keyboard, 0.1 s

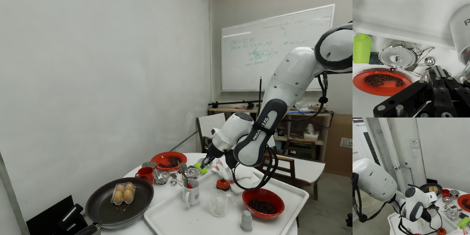R 103 454 767, -45 82 34, -59 1 -81, 0. Camera 606, -2 24 97, 100 6 0

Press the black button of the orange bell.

> d7 r1 w6 k1 l1
